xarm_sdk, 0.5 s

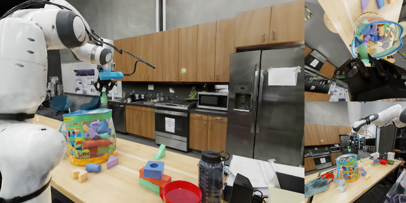R 606 330 393, 19 33 -92, -90 44 -3, 32. Camera -173 -478 490, 86 50 -14, 50 -87 -3
arm.set_servo_cartesian([606.1, 330.1, 392.6, -178.4, 22.5, -115.8])
arm.set_gripper_position(308)

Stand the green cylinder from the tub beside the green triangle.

arm.set_servo_cartesian([621.0, 269.8, 383.2, -179.6, 23.6, -121.3])
arm.set_gripper_position(0)
